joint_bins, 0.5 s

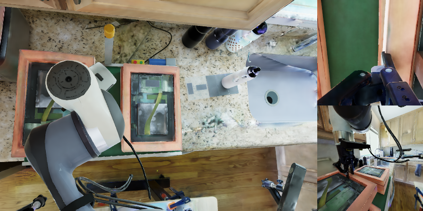R joints 17 8 8 -107 -2 117 28, 549 252 232, 1 -1 -100, 4 100 -1, 25. Camera 452 199 934, 13 -25 -96, -4 -97 24

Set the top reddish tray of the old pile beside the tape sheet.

128 128 128 128 128 128 128 0
